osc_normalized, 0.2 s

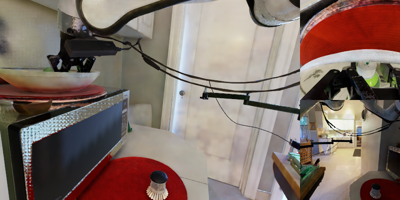R 865 74 360, 40 -28 -87, 36 92 -13, 45. Camera 440 497 428, 31 -93 -21, -94 -33 7

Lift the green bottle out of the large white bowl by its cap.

[-0.001, 0.002, 0.000, 0.000, 0.000, 0.000, -0.02]
